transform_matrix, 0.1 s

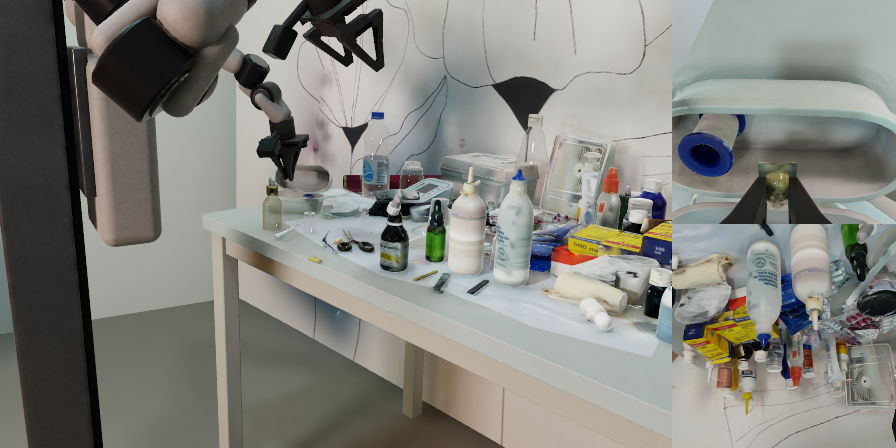R 281 -253 369, 57 1 -82, 2 100 3, 89. L 412 308 88, 14 2 -99, -69 72 -8, 8. Camera -205 -1116 401, 45 85 -27, 89 -46 1
right matrix: -0.818 0.022 0.574 0.281 0.035 0.999 0.011 -0.253 -0.574 0.030 -0.818 0.369; gripper: 0.089
left matrix: -0.706 -0.694 0.140 0.412 -0.699 0.715 0.020 0.308 -0.114 -0.083 -0.990 0.088; gripper: 0.008

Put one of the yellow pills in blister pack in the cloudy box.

left matrix: -0.702 -0.698 0.143 0.414 -0.705 0.709 0.003 0.316 -0.104 -0.099 -0.990 0.088; gripper: 0.003
